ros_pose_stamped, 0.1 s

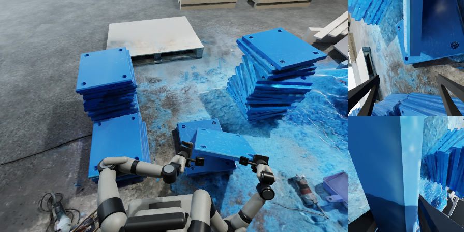R 293 -569 393, 64 -23 -74, 69 -26 68, 36. L 353 -175 468, 60 -47 -64, -63 21 -75, 89. Camera -53 -66 1318, 62 -4 -78, -9 -100 -2
right_pose: {position: {x: 0.2931, y: -0.5686, z: 0.3928}, orientation: {x: 0.766, y: 0.531, z: 0.211, w: 0.295}}
right_gripper: {position: 0.0359}
left_pose: {position: {x: 0.3534, y: -0.1752, z: 0.4679}, orientation: {x: -0.487, y: 0.764, z: -0.399, w: 0.141}}
left_gripper: {position: 0.0888}

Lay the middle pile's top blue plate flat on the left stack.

right_pose: {position: {x: 0.2988, y: -0.5667, z: 0.4026}, orientation: {x: 0.762, y: 0.528, z: 0.219, w: 0.305}}
right_gripper: {position: 0.0000}
left_pose: {position: {x: 0.3475, y: -0.2108, z: 0.4431}, orientation: {x: -0.471, y: 0.761, z: -0.421, w: 0.146}}
